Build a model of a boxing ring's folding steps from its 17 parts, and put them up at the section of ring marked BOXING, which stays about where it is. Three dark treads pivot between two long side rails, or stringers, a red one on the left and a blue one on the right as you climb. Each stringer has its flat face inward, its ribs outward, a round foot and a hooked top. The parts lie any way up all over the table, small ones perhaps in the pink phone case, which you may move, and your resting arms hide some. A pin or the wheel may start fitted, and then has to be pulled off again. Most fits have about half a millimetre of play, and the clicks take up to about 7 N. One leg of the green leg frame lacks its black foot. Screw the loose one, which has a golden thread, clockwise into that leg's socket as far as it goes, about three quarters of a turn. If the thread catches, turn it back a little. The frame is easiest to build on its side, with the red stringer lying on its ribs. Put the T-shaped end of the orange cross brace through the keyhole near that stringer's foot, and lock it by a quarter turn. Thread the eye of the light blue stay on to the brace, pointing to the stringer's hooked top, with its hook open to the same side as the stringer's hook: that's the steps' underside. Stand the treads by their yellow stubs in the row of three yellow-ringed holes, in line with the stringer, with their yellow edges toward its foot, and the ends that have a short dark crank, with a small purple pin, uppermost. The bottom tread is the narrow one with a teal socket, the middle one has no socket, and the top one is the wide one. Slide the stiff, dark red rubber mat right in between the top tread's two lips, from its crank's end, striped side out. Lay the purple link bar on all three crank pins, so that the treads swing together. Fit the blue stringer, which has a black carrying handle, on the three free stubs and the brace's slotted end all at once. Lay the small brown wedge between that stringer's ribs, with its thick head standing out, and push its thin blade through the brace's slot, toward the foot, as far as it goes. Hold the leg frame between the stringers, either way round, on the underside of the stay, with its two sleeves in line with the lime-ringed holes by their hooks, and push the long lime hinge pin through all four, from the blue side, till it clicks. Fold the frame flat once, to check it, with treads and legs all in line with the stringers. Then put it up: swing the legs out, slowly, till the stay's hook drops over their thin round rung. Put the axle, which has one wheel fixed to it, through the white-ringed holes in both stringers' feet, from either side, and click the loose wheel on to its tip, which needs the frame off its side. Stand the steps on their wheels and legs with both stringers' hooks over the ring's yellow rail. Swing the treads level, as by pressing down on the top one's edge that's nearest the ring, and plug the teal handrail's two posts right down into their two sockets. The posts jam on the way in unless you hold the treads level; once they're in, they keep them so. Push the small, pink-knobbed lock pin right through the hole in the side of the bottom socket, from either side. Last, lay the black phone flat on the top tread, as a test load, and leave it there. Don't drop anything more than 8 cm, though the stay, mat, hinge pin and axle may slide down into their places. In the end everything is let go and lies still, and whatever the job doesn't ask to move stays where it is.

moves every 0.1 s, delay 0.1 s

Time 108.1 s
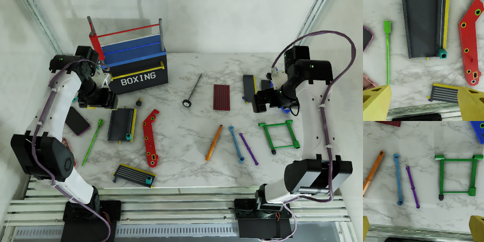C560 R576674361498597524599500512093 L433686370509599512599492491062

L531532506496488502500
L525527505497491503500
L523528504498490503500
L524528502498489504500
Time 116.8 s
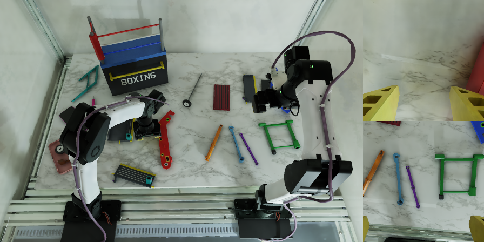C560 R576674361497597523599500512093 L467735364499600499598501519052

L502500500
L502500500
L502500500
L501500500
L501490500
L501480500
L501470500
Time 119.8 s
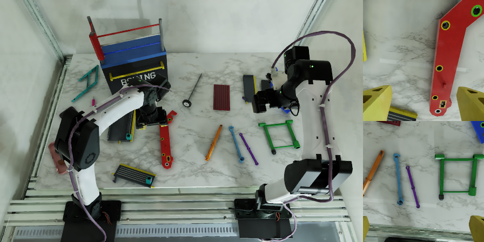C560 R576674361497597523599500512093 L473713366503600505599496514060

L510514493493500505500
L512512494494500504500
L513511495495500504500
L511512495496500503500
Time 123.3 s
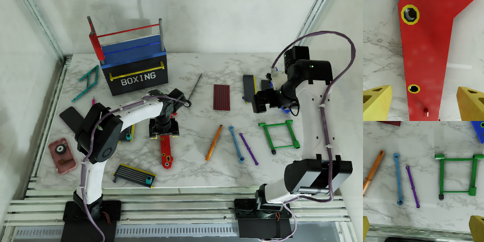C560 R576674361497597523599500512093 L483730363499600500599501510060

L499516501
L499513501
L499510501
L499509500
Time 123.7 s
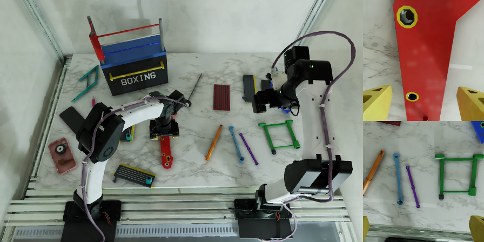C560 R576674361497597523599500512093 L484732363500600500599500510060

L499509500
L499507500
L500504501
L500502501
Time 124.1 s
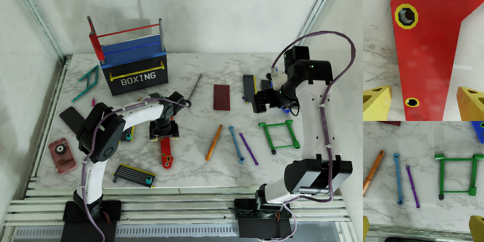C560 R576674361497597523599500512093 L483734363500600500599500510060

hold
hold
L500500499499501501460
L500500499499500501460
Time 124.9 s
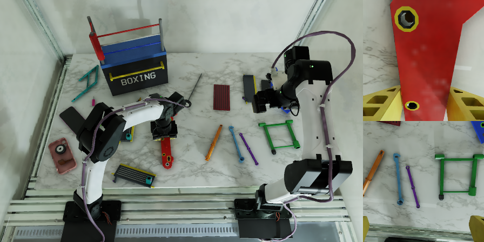C560 R576674361497597523599500512093 L484735363500600501599500510038

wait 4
L499489499
L499477499
L501460499499498500490
L505445501501496499490
L518453503502485498490
L528468502502475498490
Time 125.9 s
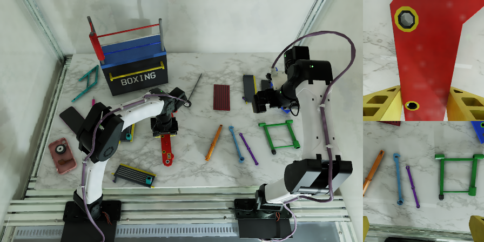C560 R576674361497597523599500512093 L485728364499600500599501512038

L530491499501472499490
L527511498499472500490
L514525498499479501490
L508527502501486500490
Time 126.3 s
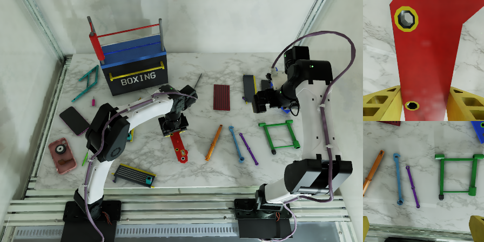C560 R576674361497597523599500512093 L493725364500600500595500531038

L507519506504491497490
L506515506504495497490
L506509506504497497490
L506503506504498497490
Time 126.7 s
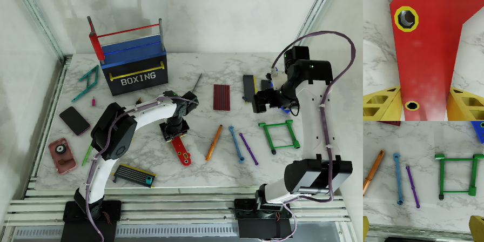C560 R576674361497597523599500512093 L493734363497600498591503541038

L505500505503498497490
L503500504503498498490
L503500503502498498490
L503500503502498499490
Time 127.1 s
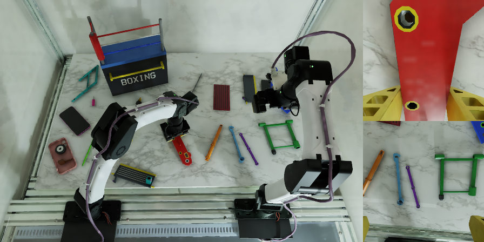C560 R576674361497597523599500512093 L494735364499600499591502541038

L502499502
L501499502
hold
hold
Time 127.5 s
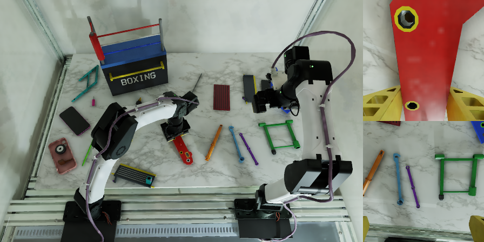C560 R576674361497597523599500512093 L494735365499600500590500543038

L500499500501501500535
L500499500501501500535
L500499500501501500530
L500497501
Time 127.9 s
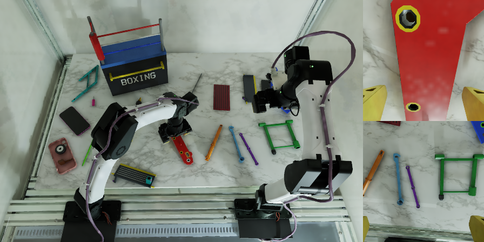C560 R576674361497597523599500512093 L494735364499600500590501543071

L501497501
L500497501
L500497501
L500497501
L500497501
L500497501
L500497501
L500497501
L500497501
L500497501
L500497501
L500497501
L500497500
L500497501
L500498500
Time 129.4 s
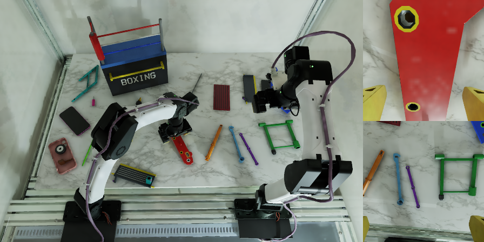C560 R576674361497597523599500512093 L494735364499600501591500542071

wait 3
L500493500
L500485500
L500477499
L500470499
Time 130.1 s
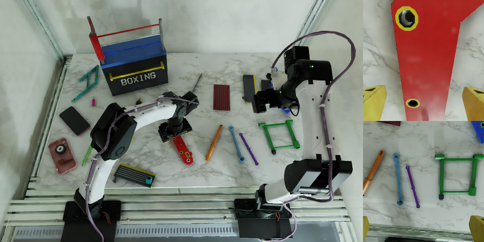C560 R576674361497597523599500512093 L494734365500600501591500542071

L506465498501504500466
L512463494501508501466
L528470487504521502483
L541477480506531502500
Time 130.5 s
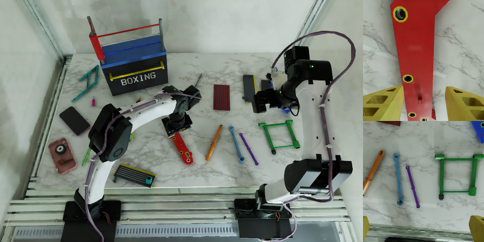C560 R576674361497597523599500512093 L498724365502600505593497538038

L549485474508538503500
L551491472509541504500
L546498474509539506500
L541505477509536507500
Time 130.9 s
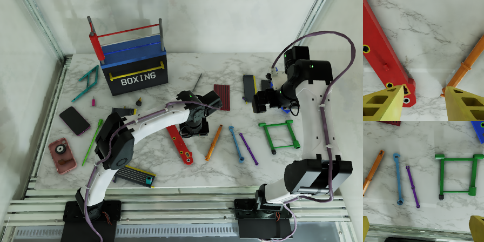C560 R576674361497597523599500512093 L516714356509599515600491500038

L536509478508532508500
L534509479508531508500
L523510488505521507500
L511512496503512506500
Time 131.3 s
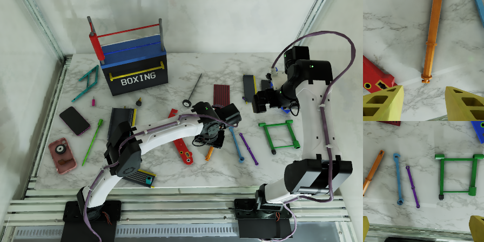C560 R576674361497597523599500512093 L529711348513597521594495466038

L501516502501505506500
L498517506500501505500
L499517505499500505500
L499517504499500505500
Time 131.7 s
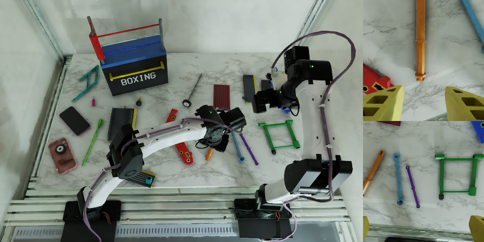C560 R576674361497597523599500512093 L531710346514597522591497458038

L499515504499500504500
L499509503
L499501503
L500498502
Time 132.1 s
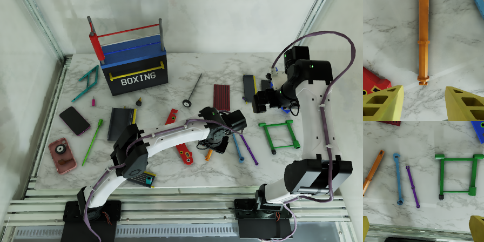C560 R576674361497597523599500512093 L531715346510597521591500458038

hold
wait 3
L502514503
L503528507
L503532508
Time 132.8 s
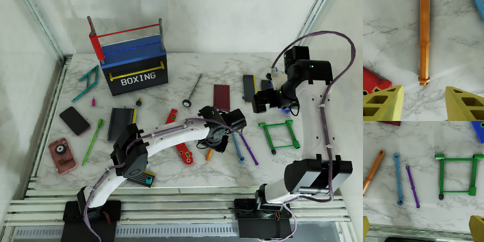C560 R576674361497597523599500512093 L531715347510597521591500458038

L503537508
L505535507
L506525505
L507523504
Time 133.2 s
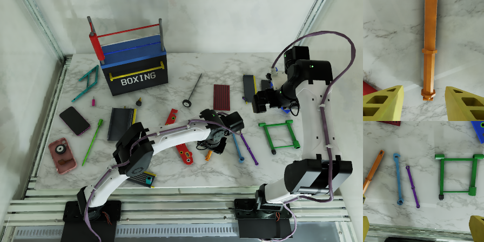C560 R576674361497597523599500512093 L530723349507598521591502458038

L507523504
L505522504
L504523503
L503521503
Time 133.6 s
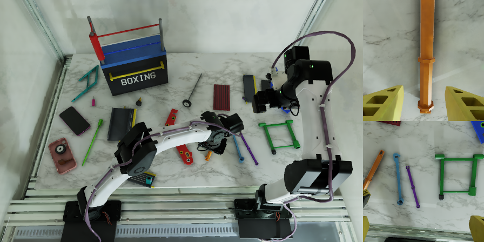C560 R576674361497597523599500512093 L531727350508597521591501458038

L503519502
L502519502
L502519502
L502520502
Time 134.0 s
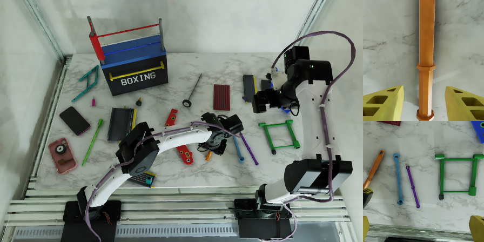C560 R576674361497597523599500512093 L532730351509597522591501458038

L502518501
L501516500
L501513500
L500511500
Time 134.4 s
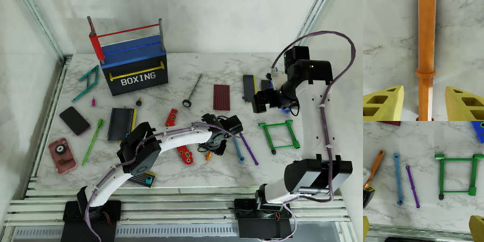C560 R576674361497597523599500512093 L532732352509597522591501458038

L500511500
L500511499
L500509499
L502505499
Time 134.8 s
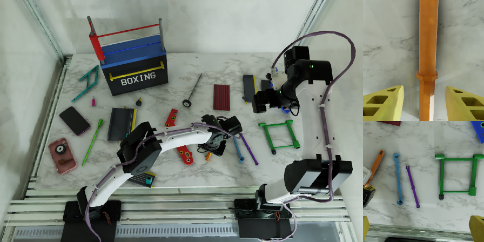C560 R576674361497597523599500512093 L532734352509597522591501458038

L502502499
hold
hold
hold
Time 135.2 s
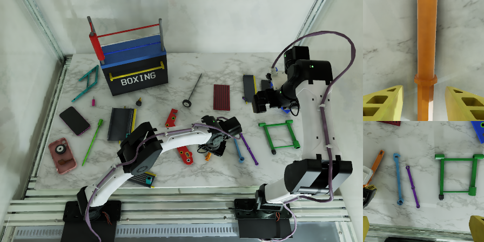C560 R576674361497597523599500512093 L532735352509597522591501458038

L499500499499499500462
L500500499499499500462
L500500499499499500485
L500500499499499500487
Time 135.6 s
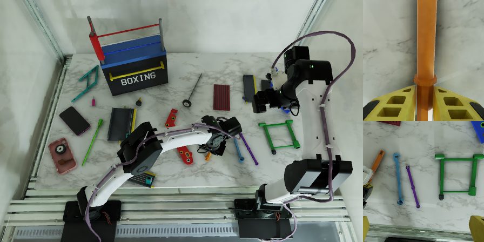C560 R576674361497597523599500512093 L532735352509597522591501458014

L500500499499500500487
L500500499499500500487
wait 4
R477493509504501508460 L499489499
R454487517507502517460 L499477499
R434479522509502525462 L498458498
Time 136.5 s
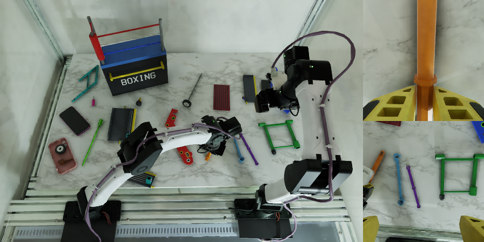C560 R574674361496597523599501512064 L532735351509597521591501458014

R425473526511503530482 L498441498
R424470525510503532490 L486440492503501498490
R424470522507503533500 L473445485504502498490
R430469517504501531500 L457449485503505496490
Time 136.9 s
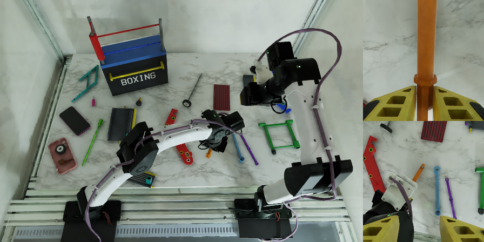C560 R553668364473592529596524513036 L531726351508598520591501458014

R435469514503500529500 L454447492503508493490
R439469511501500528500 L456446505502512485490
R439470509501499527500 L459447518501516478490
R455475510501499521500 L466448526504521471490
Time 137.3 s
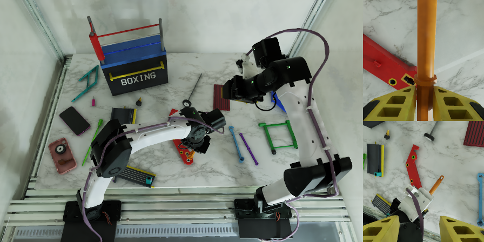C560 R536662364452583529588546513036 L512717347510598515589498454014

R471481512502500515500 L474447528507526467490
R484486514503500510500 L488445527513530464490
R488489513504500507500 L499444526518532463490
R489490513504499506500 L506442524523533464490
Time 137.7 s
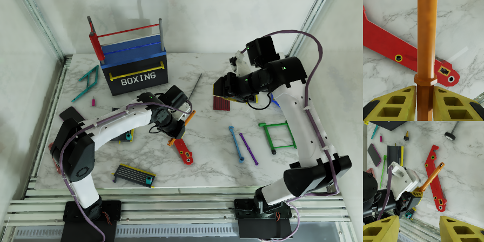C560 R529659364444578528583555512036 L497708356535593511578478442014

R490491513504499505500 L510440523527532465490
R491492511504499504500 L513438522532531467490
R494494507503499503500 L515436521535530468490
R497496503 L519435519538529470490
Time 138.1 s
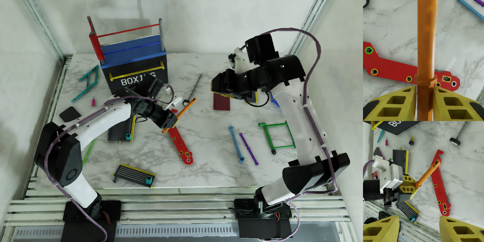C560 R527657367441575530581558513036 L494699364560579513556470423014

R498498501 L522434518540528471490
L530435513541528472490
L536436509542527473490
L546442502540526474490
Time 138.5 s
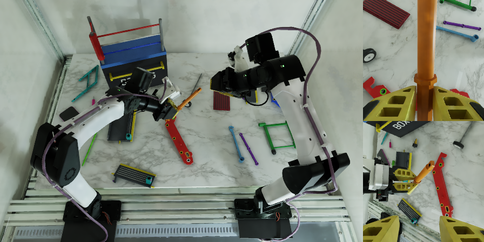C560 R527656367440574531580559514036 L498690370578560516532483407014

L552451497537524476490
L542462494528519482490
L529471493520513487490
L514472496515508489490
